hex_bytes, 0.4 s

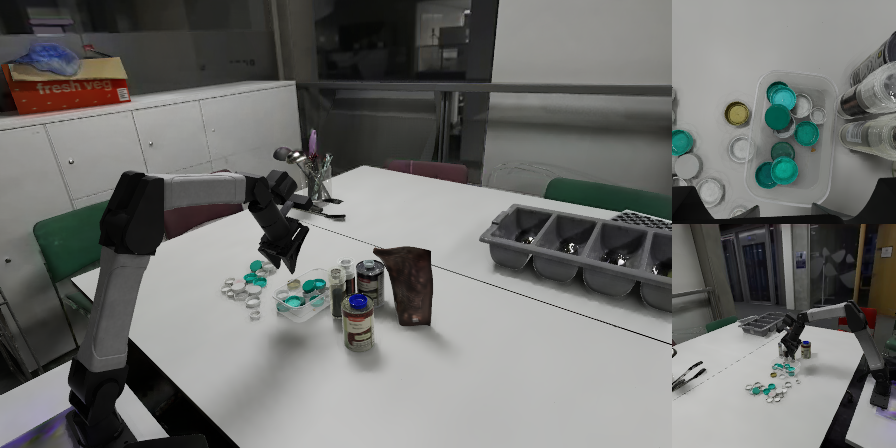R -159 499 855, 26 89 39, 82 1 -57, 45. Camera 640, -2 41 91, 100 6 0

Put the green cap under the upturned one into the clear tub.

7E47F882F7EF7DE829668
